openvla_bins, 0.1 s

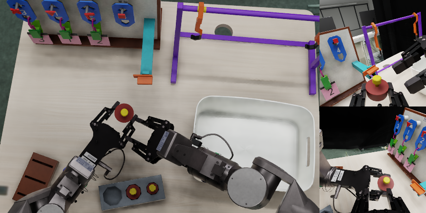R -47 51 814, -81 -36 47, 46 -88 13, 34. L -78 15 862, 59 -79 16, 80 60 4, 41. Camera 975, 0 -28 -96

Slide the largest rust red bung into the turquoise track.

128 138 134 126 129 121 124 128 126 135 124 125 134 109
